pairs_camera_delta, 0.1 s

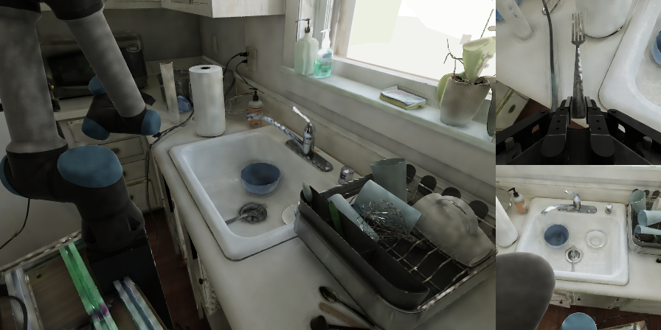R -366 -129 1078, 27 41 87, 81 40 -44, 17. Camera 555, -1 -84 -54

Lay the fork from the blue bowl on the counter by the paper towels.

position x=+0 y=+1 z=+37 rotation rx=+2.1 ry=-9.6 rz=-6.5 grip=-17
